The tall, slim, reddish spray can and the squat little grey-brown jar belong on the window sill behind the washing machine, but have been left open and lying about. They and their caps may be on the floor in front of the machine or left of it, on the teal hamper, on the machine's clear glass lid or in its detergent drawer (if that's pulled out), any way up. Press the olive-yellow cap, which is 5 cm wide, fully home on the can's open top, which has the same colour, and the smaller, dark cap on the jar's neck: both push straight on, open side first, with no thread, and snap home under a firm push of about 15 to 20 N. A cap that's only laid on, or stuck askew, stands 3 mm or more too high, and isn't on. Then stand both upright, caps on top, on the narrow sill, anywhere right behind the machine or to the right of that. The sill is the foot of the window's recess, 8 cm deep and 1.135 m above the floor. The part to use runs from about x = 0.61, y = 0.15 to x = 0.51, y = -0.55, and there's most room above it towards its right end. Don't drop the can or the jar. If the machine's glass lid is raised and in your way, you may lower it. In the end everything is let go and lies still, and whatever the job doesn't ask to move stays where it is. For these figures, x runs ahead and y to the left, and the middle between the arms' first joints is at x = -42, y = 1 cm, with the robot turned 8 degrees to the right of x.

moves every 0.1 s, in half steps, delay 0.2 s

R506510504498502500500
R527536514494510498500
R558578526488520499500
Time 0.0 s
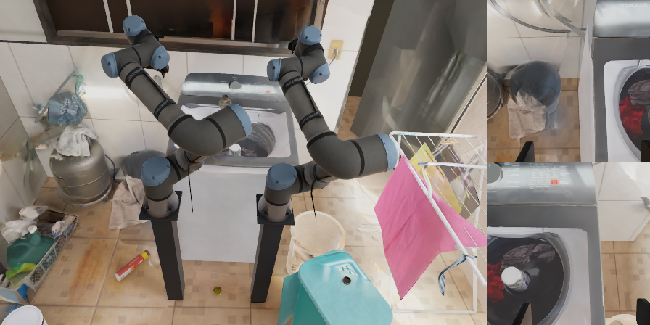C542 R565680582498587549600501503088 L413680580502588548600499499087

R599628534480534498500
R645682531472548498500
R690732513466560501500
R661692501472550500500
R686722469468556503500
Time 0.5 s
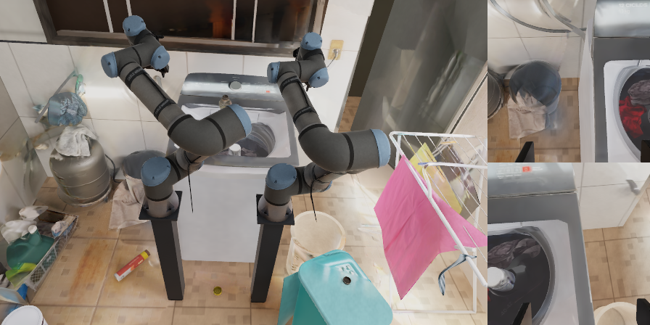C542 R576694585504591542600500490088 L413680580502588548600499499087

R638664467476542504500
R667702431470550506500
R626654440478538506500
R654696396473550510500
R616650413479538508500
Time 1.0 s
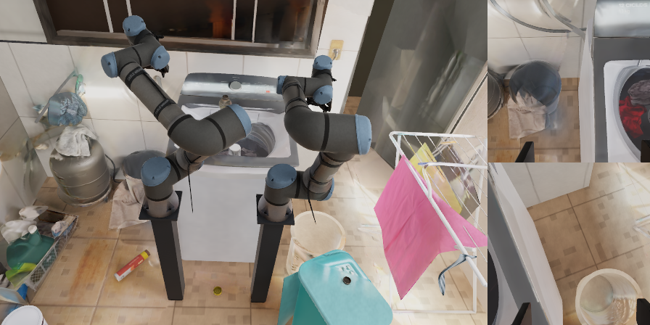C542 R601724582512596525593497465088 L413680580502588548600499499087

R634690365473550512500
R598644390479538510500
R606676345475548514500
R601694307473554516500
R577658337479544514500
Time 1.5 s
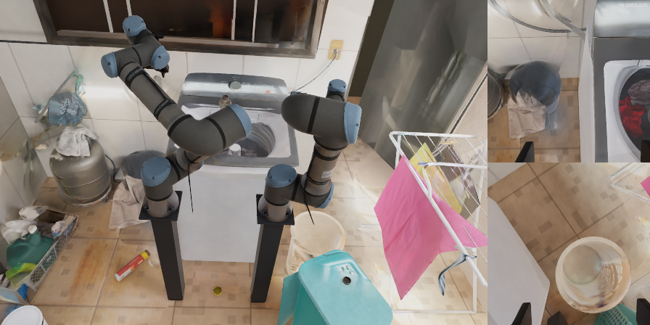C542 R619748569512599511584496446088 L413680580502588548600499499087

R564662314479548516500
R544648314481546518500
R528634323481542518500
R515606354485534515500
R506572399491524511500
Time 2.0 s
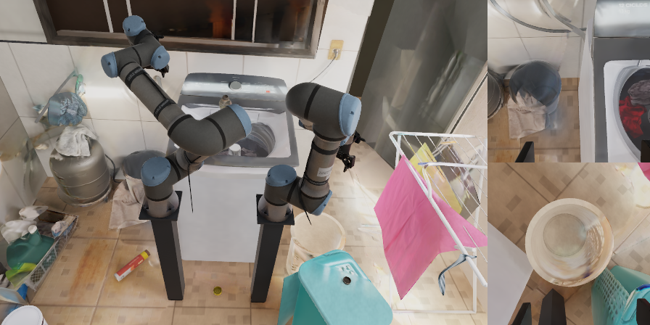C542 R632775541505600496568494427088 L413680580502588548600499499087

R501542440494514506500
R499522468498508502500
R499510486
R500504494
hold
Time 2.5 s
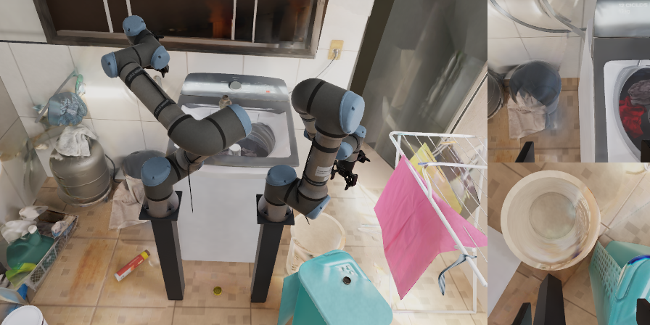C542 R634785526499600490559493419088 L413680580502588548600499499087

hold
R506504496500502500500
R521514480500510500500
R541530457502520500500
R564550427502534500500
R586570391504548498500
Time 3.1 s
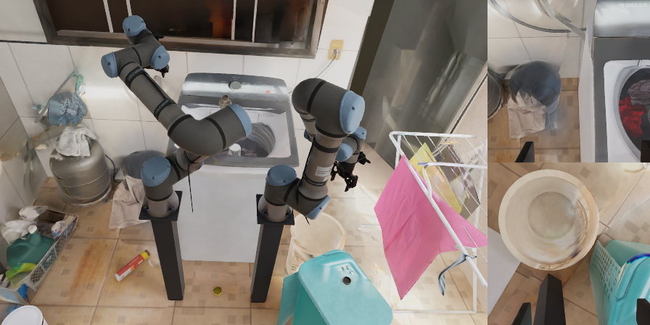C542 R634787524498600490557493418088 L413680580502588548600499499087

R597590354506560498500
R600608316506570498500
R591624280508578495500
R566598320506560498500
R549606302506564496500
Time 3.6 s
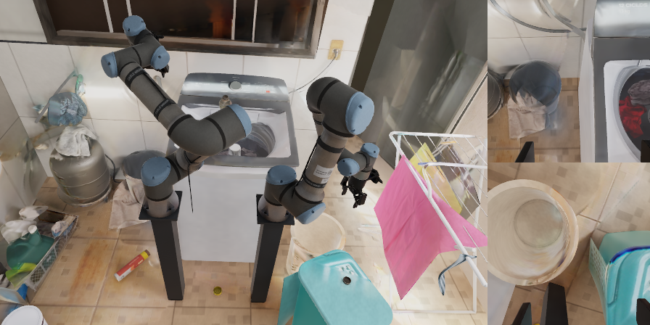C542 R645796510497600493538494407088 L413680580502588548600499499087

R527612285506566496500
R507624263506572494500
R497598312504556496500
R479600309504556496500
R464596318504554496500
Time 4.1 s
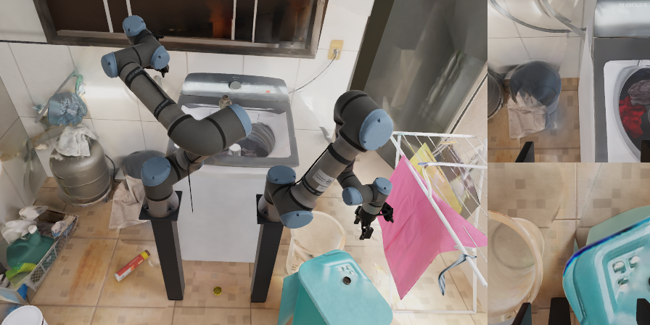C542 R654815475497600497498497400088 L413680580502588548600499499087

R452594325502552496500
R448584344502546496500
R455566381502536496500
R468542422502524498500
R480524455500514498500
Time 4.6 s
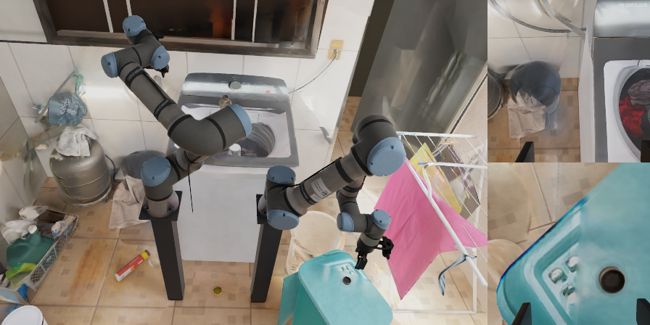C542 R648829448499600499471499404088 L413680580502588548600499499087

R492512479500506498500
R497506490
R500504496
hold
hold
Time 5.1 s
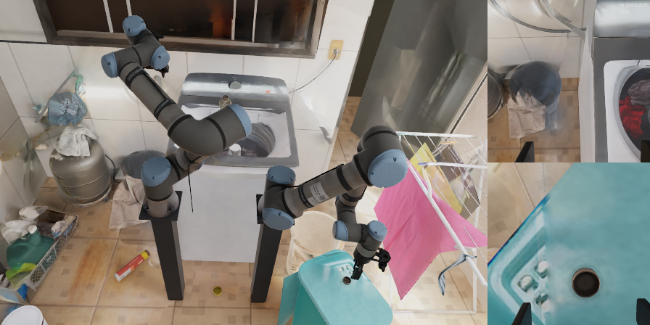C542 R645833440500600499463499407088 L413680580502588548600499499087

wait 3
R498510500
R496522498
R494534498
R494540496
R492544497
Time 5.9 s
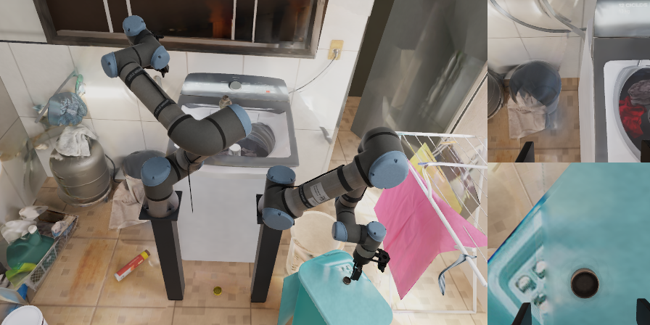C542 R645835440500600499463499407088 L413680580502588548600499499087

R492546497
R492546497
R492548497
R492548497
R492546497
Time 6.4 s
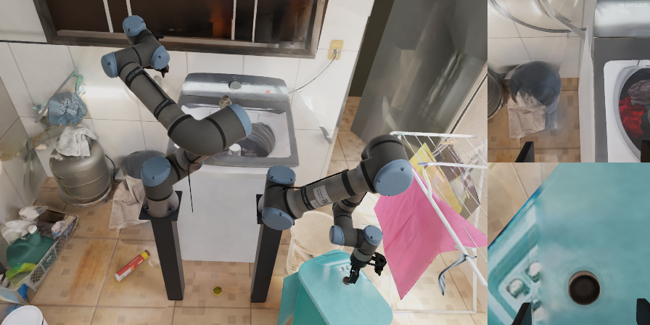C542 R643841440500600499463499407088 L413680580502588548600499499087

R494548498
R496548498
R498546498
R500538498
R500530500
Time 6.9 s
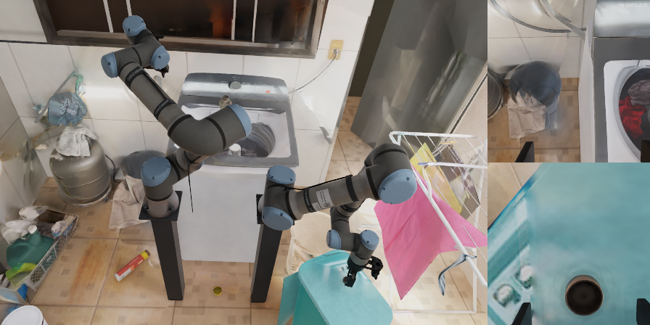C542 R642848439500600499463499407088 L413680580502588548600499499087

R500518500500502500460
R500510500500502500460
R502506500500502500460
hold
R502502500500500500460
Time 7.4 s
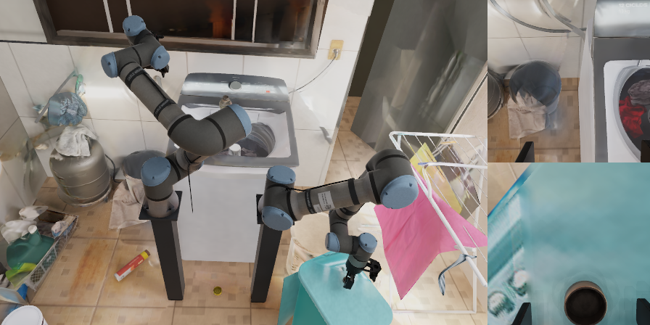C542 R642852439500600499463499407080 L413680580502588548600499499087

R502500500500500500460
R500500500500500500460
R500500500500500500460
R500500500500500500464
R500500500500500500464
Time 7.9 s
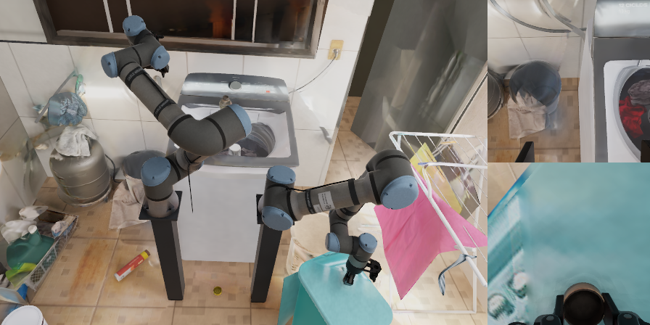C542 R642853439500600499463499407035 L413680580502588548600499499087

R500500500500500500464
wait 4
R500474500
R500450500
R500424500
R500408500
R500426500
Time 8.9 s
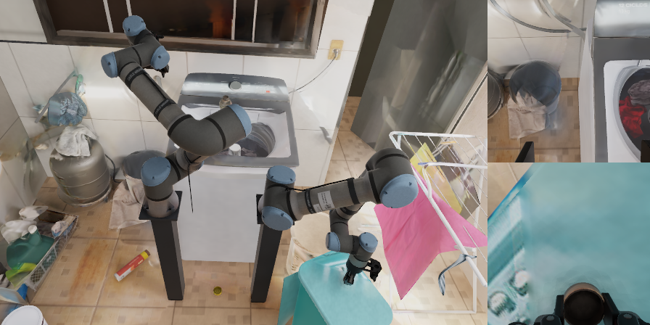C542 R642851439500600499463499407035 L413680580502588548600499499087

R500448500
R500470500
R500484500
R500492500
R500496500
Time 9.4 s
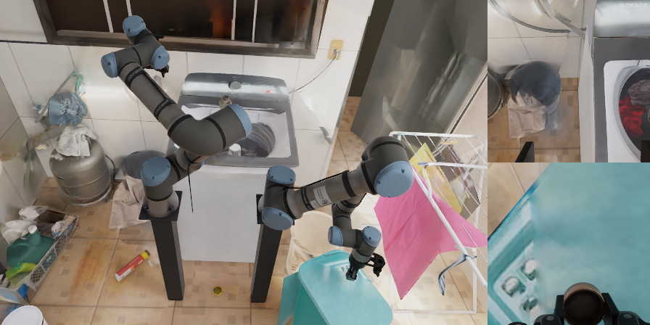C542 R642841439500600499463499407035 L413680580502588548600499499087

hold
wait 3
R509498509502498498490
R535482537503492492490
R571460585509482483490
R610430646514470473490
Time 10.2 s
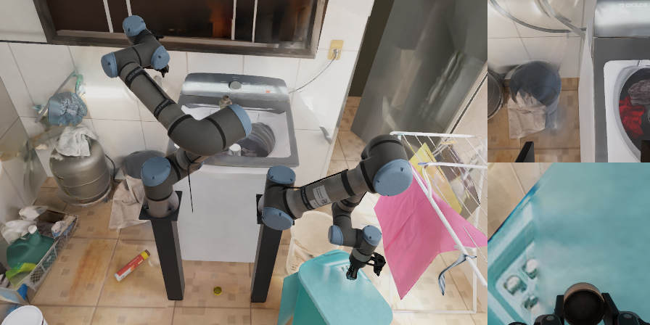C542 R642840439500600499463499407035 L413680580502588548600499499087

R639396714521458462490
R615410686518464469490
R617384740525456464490
R581410684520466472490
R580378751527456466490
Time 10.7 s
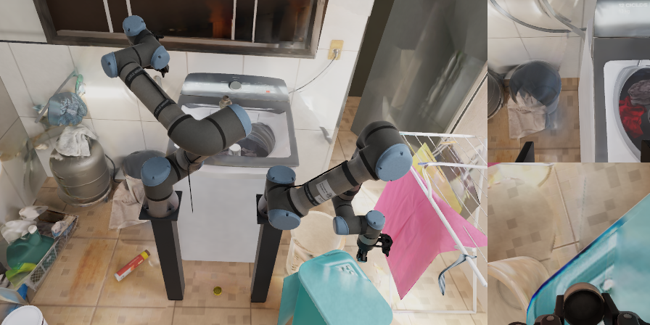C542 R658830460513599507478510403035 L413680580502588548600499499087

R554404696522466474490
R543366771532452467490
R525394713526462476490
R500354785536448471490
R491386721528458478490
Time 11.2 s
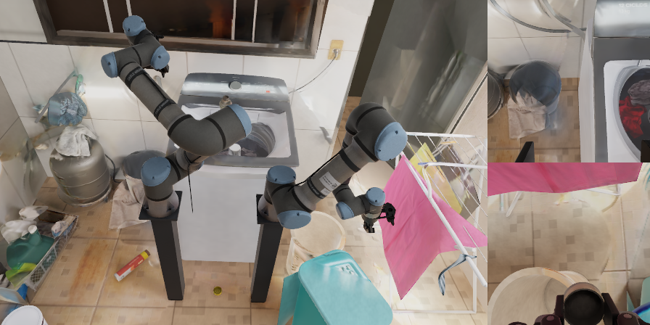C542 R669816490525594521498523403035 L413680580502588548600499499087

R456346786540444475490
R457380720531456482490
R411342774540442479490
R422378707533456483490
R373344747541442483490
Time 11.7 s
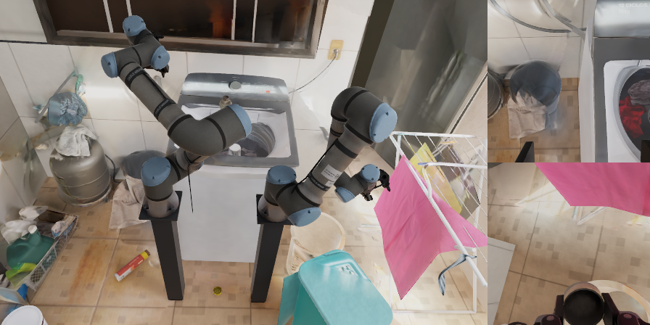C542 R667794532529584546528538412035 L413680580502588548600499499087

R394380685531456488490
R348352713539444487490
R378386656529458492490
R337364671537448491490
R371396624528460494490
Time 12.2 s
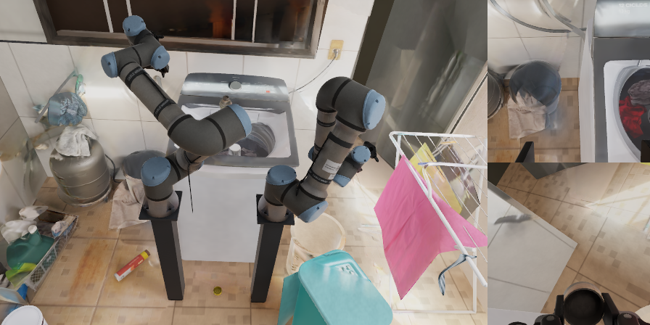C542 R654776562522573565550549429035 L413680580502588548600499499087

R340380631532454494490
R325378622534452495490
R324382608532452495490
R350402584526460498490
R396432552518472499490
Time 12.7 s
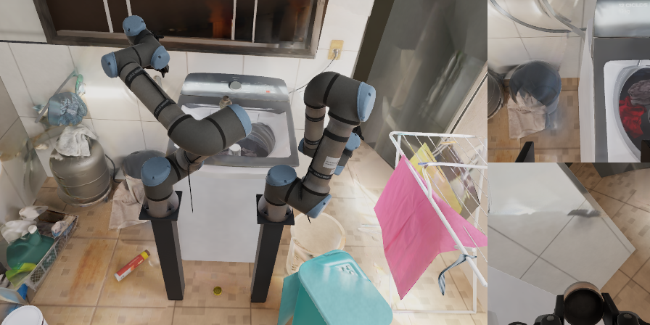C542 R629756586505558581568557455035 L413680580502588548600499499087

R436460529510484499490
R465478515506492500490
R483490507
R492494503
R496498502
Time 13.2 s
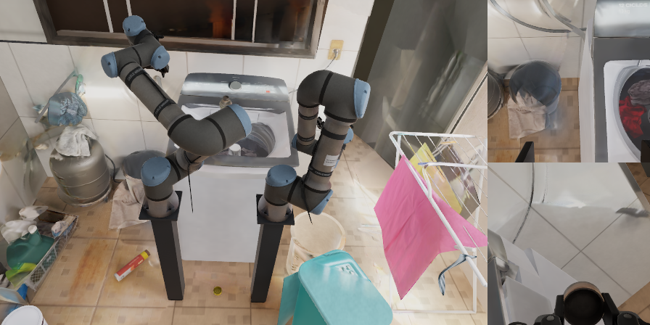C542 R614746594494551586574560470035 L413680580502588548600499499087

hold
R489494507502496500490
R456480528506488502490
R406460556512476501490
R344432584520460502490
R277406602528444502490
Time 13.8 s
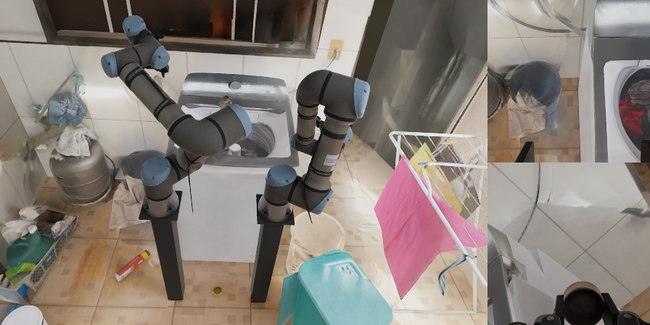C542 R611745596492549587575560473035 L413680580502588548600499499087

R310420583524452502490
R261404579530442504490
R216390562533434507490
R265410545527446508490
R219394524531436510490
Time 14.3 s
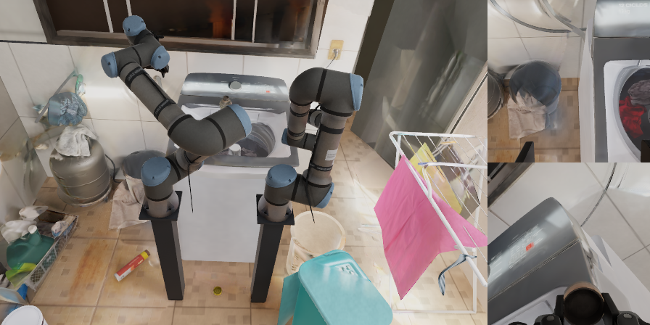C542 R583733609470538587578563499035 L413680580502588548600499499087

R292422510523452508490
R248406488527440512490
R308428485521454508490
R266412458525442512490
R240404432525436516490
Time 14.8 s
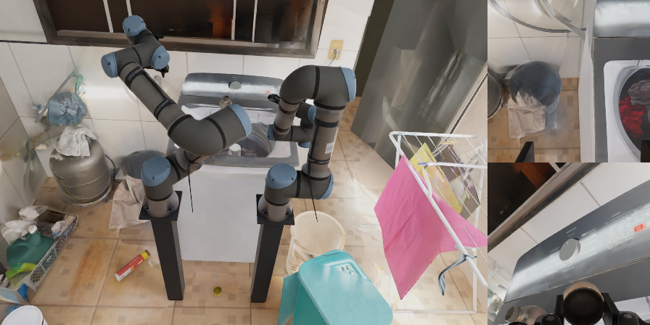C542 R545719613443524578570564531035 L413680580502588548600499499087

R289420438521446512490
R281418417521442514490
R296422404519444515490
R314428400517448515490
R353440413515458513490
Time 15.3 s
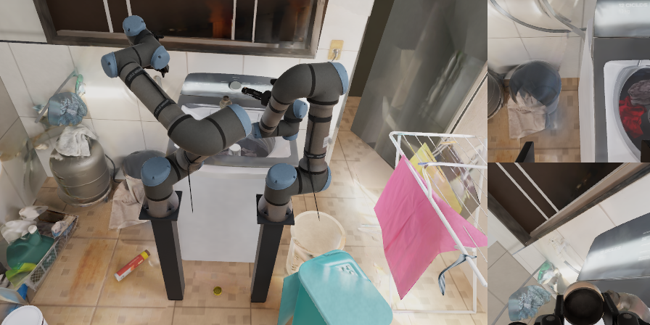C542 R511706605421511560552563557035 L413680580502588548600499499087

R401460438511472509490
R443476462506484506490
R471486482502492502490
R487494493
R494496498
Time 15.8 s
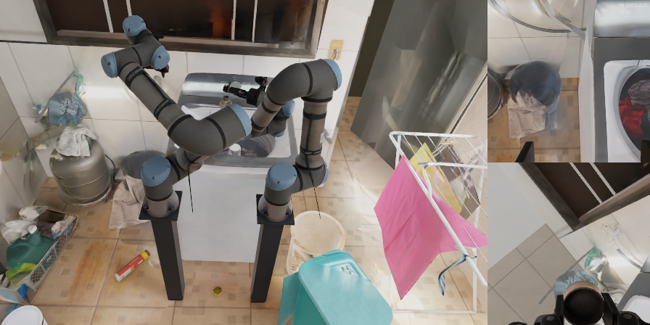C542 R491698593410502544536561571035 L413680580502588548600499499087

hold
hold
hold
L504504502498502496500
L519516507493504489500
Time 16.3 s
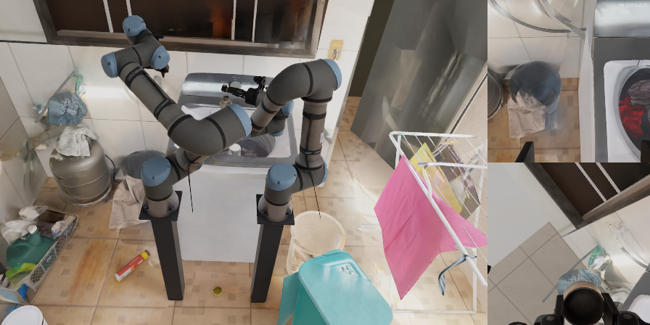C542 R489698592409502542535561571035 L413680580502588548600499499087

L539532515486510473500
L568550523476516456500
L599564528465522439500
L627574530454526423500
L651572528443526412500
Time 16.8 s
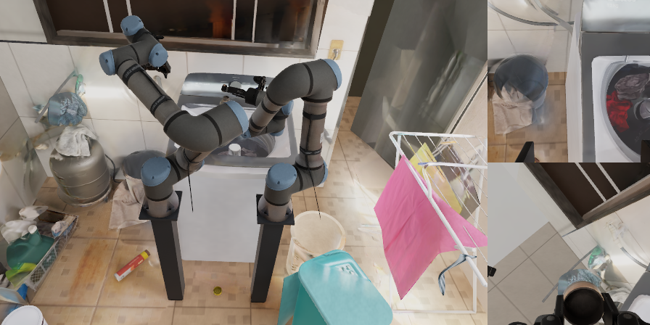C542 R489698592409503542535561571035 L417684581512589543599489496087

L668566525434526403500
L680552522426524398500
L684536520418520396500
L682520522412514397500
L673506527406510403500
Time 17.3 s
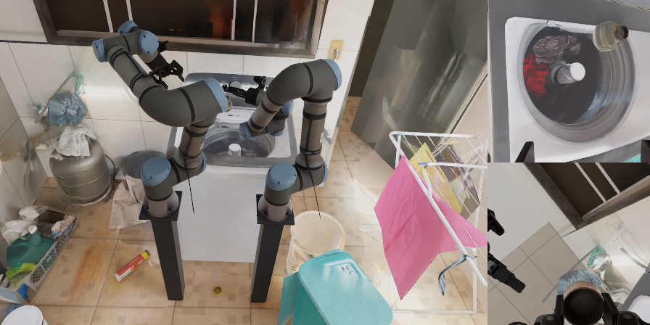C542 R489698592410502543535561571035 L439695585556582512583444493087

L659498534405506411500
L644494541406502423500
L624494544411500435500
L606496546420500448500
L584498542433498461500
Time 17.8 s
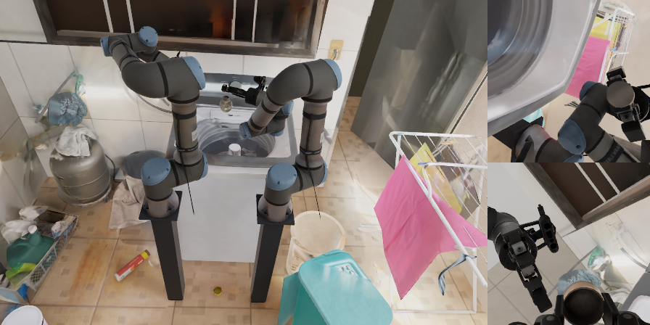C542 R489698592410502543535561571035 L465696589588541478546415525087

L561500533450498472500
L538502523469498482500
L523502514481500491500
L511502509490500495500
L506500504
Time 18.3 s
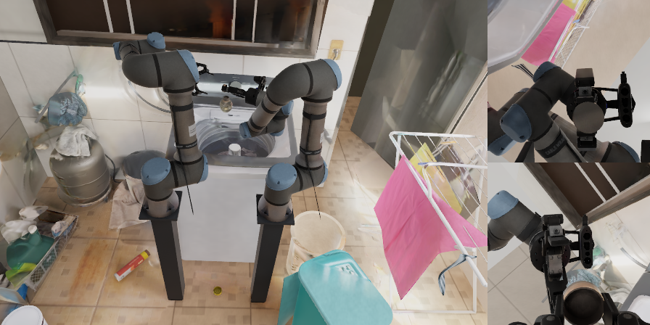C542 R489698592410502543535561571035 L477696594594514470529420552087

hold
hold
hold
hold
hold
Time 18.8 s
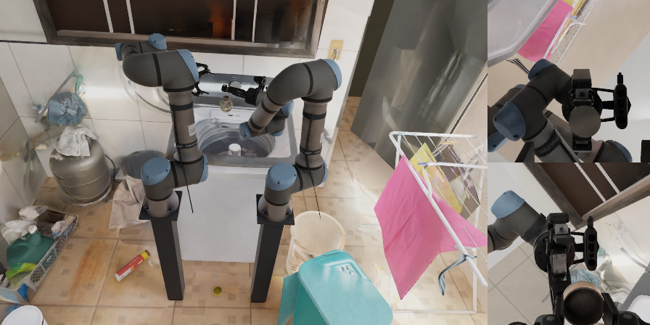C542 R489698592410503543535561571035 L478696595594512469528421555087

hold
L528504494
L579510480500498498500
L602514472
L590512473
L565508479
L537504487
L519502492
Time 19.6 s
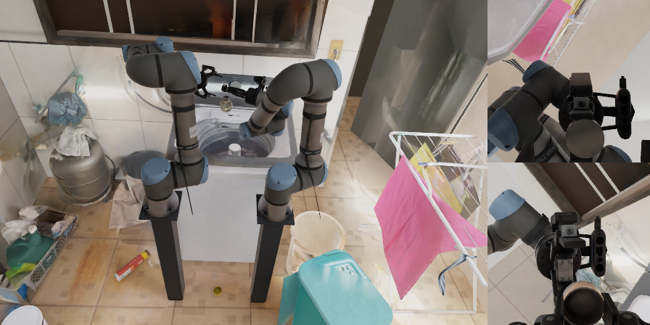C542 R489698592410503543535561571035 L486697593595511470527421555087

L510502495
L504500498
hold
hold
hold
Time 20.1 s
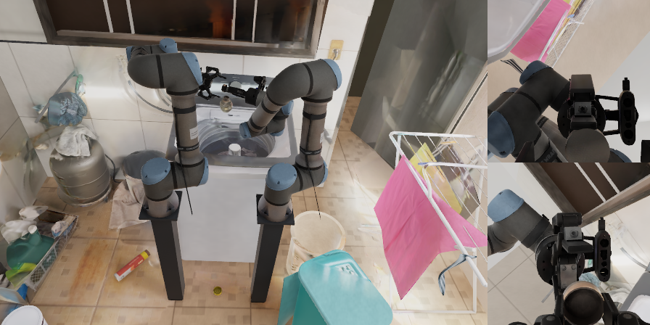C542 R489698592410503543535561571035 L491698592595511470526421555087

hold
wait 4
L500500500500500500460
L500502500500500500460
L500502500500500500460
hold
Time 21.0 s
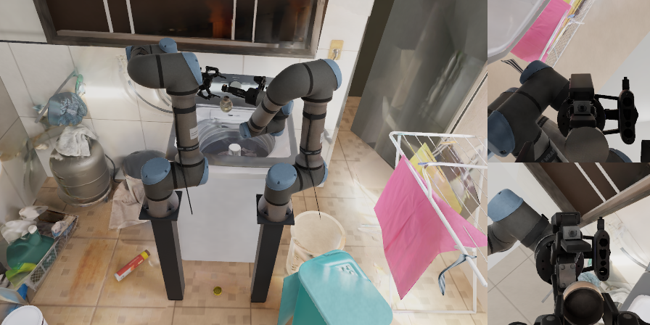C542 R489698592410503543535561571035 L491698592595511470527421555087

L500502500500500500460
L500502500500500500460
L500500500500500500460
L500500500500500500460
L500500500500500500464
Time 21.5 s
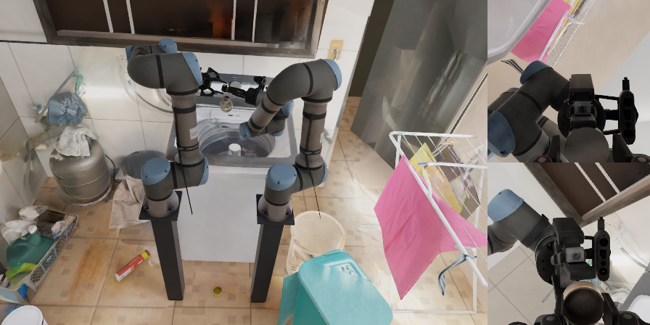C542 R489698592410503543535561571035 L491698592595511470527421555047

L500500500500500500465
L500500500500500500465
hold
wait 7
R500500500500500500540
R502500500500500500540
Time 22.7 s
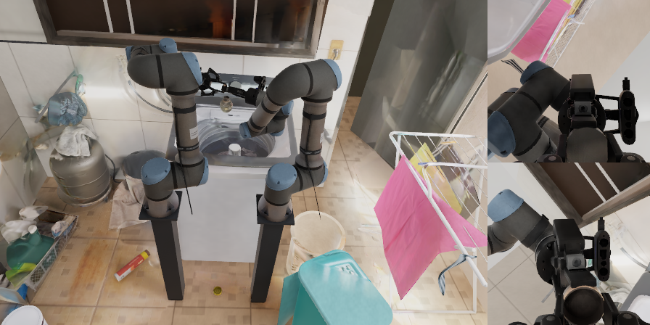C542 R489698592410503543535561571035 L491698592595511470527421555035

R502500500500500500540
R502500500500500500540
R502500500500500500540
R500500500500500500530
R500500500500500500516
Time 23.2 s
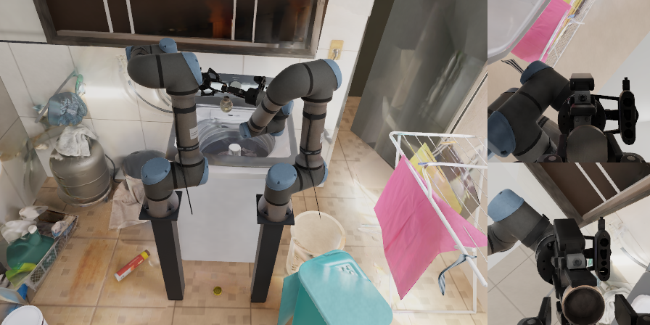C542 R489698592409503542535561571064 L491698592595511470527421555035

R500500500500500500512
R500500500500500500505
hold
hold
R527500490
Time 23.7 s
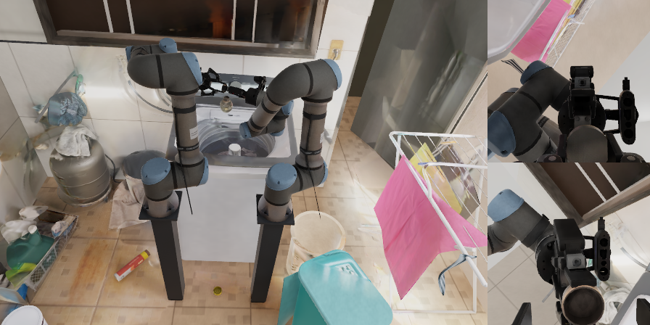C542 R489698592409503542535561571087 L491698592595511470527421555035

R574498468
R597498454
R585498459
R562498469
R535500481
R517500489
R508500495
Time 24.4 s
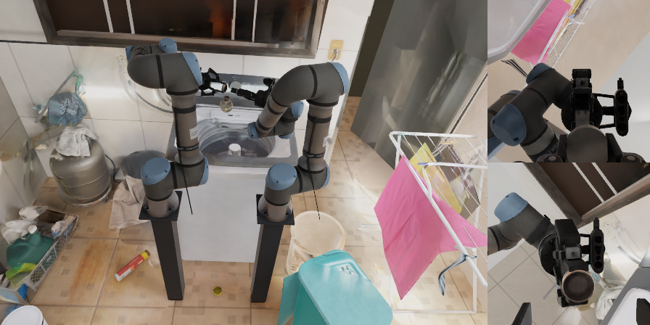C542 R500697588410503542535561571087 L491698592595511470527421555035

R504500498
hold
hold
hold
hold
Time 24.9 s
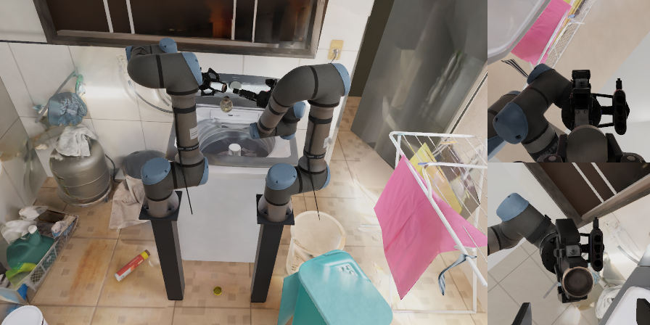C542 R502697587409502542535561571087 L491698592595511470527421555035

L502502498502502500490
L503508492512508501490
L507518483528516504490
L510532475547528506490
L510546469565540507490
L509558467583552510490
L506572471599564512490
L501582482611574513490
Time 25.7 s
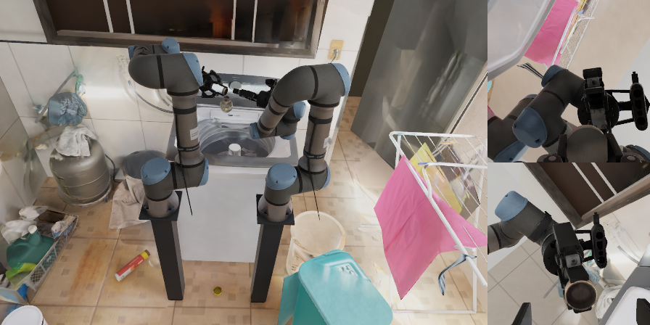C542 R502697587410502542535561571087 L492702589591518463533414538035

L496586500622584517490
L490586521628590518490
L488580547630596520490
L486568571630598522490
L487552595628600524490
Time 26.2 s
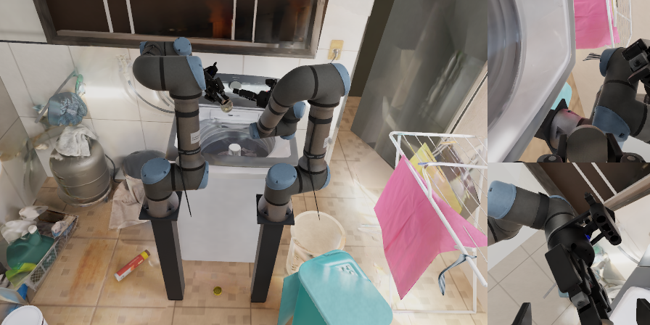C542 R502697587409502542535561571087 L492714587571550451541414471035

L489530613624598526490
L494506625619594529490
L500484630611588529490
L506466630603578530490
L511452619591568529490
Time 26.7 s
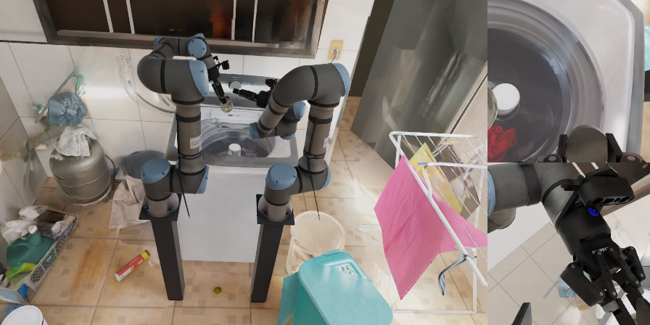C542 R502697587409502542535561571087 L490722601540586468517459410035

L514444605578558526490
L515446585562546521490
L511454563545532516490
L509466539529520510490
L506478524516512505490
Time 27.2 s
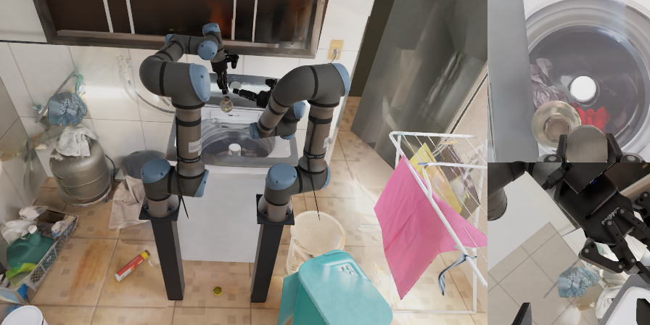C542 R502697587409502542535561571087 L491716618521598500486503401035

L503486512510506503490
L502490506506502502490
L502494502
L502496500
hold
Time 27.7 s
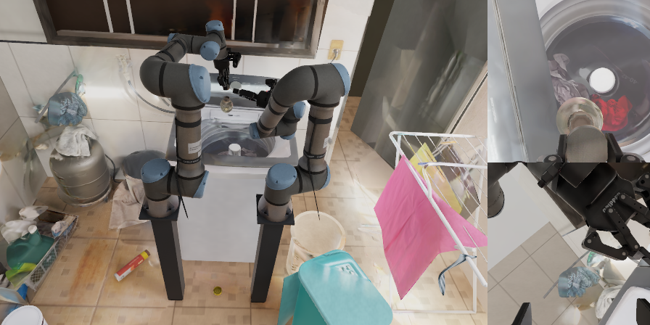C542 R502697587409502542535561571087 L492713622518598508479512403035

R500502502
R500506506504500498500
R499512516507500491500
R500518528511500485500
R499526538514500479500
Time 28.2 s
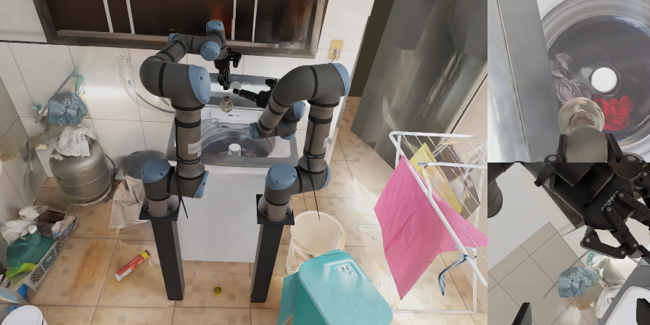C542 R502698587409503542535561571087 L492713622518598509479513403035

R502536550518500475500
R503544558522498468500
R505550564523496464500
R505556570527494460500
R508562572529492458500
